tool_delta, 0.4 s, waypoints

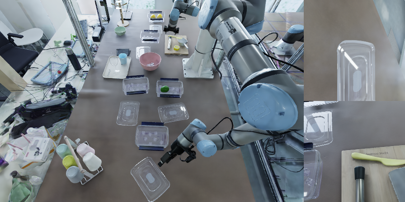R 184 874 1470, 0 86 51, 99 8 -14, 88. L 59 932 231, -60 65 -47, -51 -76 -39, 85. Camera 1015, 0 81 59, 100 0 0

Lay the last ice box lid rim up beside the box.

R500500500 L500526478500500500503
